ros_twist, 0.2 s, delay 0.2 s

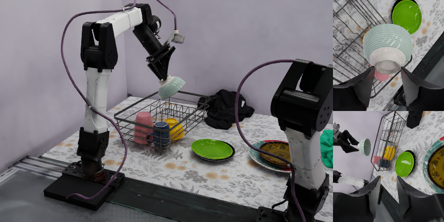R 275 -259 247, 66 72 -21, 22 -44 -87, 32. L 335 198 265, 17 -57 -80, -75 -61 27, 50. Camera -684 -224 579, 86 35 -38, 37 -93 0

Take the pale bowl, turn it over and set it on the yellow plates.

right_twist: {linear: {x: 0.042, y: 0.127, z: 0.036}, angular: {x: 0.27, y: 0.09, z: 0.32}}
right_gripper: {position: 0.032}
left_twist: {linear: {x: -0.006, y: -0.139, z: -0.003}, angular: {x: -0.51, y: -0.03, z: -0.10}}
left_gripper: {position: 0.006}
